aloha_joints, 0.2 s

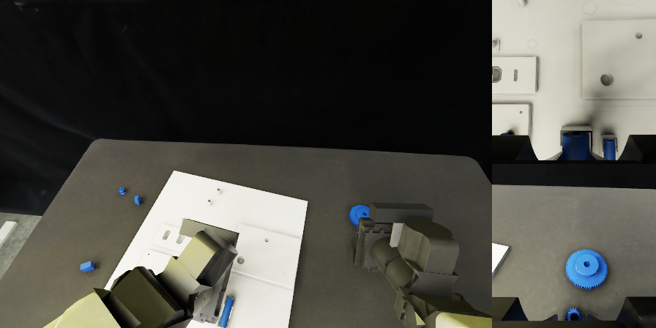R joints -1 102 45 20 -4 -2, 428 -250 19, 80 5 -60, 5 -100 -1, 35. L joints -34 95 59 -31 -11 -22, 283 77 38, 42 -5 -91, -18 -98 -3, 29. Camera 198 -25 569, 62 9 -78, 10 -99 -3
[-0.600, 1.656, 1.024, -0.545, -0.195, -0.375, 0.39, -0.018, 1.779, 0.793, 0.341, -0.062, -0.041, 0.48]

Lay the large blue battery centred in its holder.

[-0.594, 1.663, 1.033, -0.546, -0.186, -0.372, 0.00, -0.014, 1.779, 0.804, 0.341, -0.048, -0.037, 0.47]
